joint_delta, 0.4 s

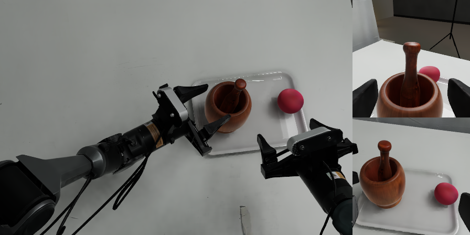R joints -1 48 -21 59 22 -68, 261 -261 200, 83 22 -51, 25 -97 -1, 100. L joints -38 120 -59 20 -49 -11, 348 -129 151, 48 -86 -15, -87 -49 1, 75. Camera -6 -38 973, 37 -2 -93, -5 -100 0

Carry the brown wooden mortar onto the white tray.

L510468546508472506501
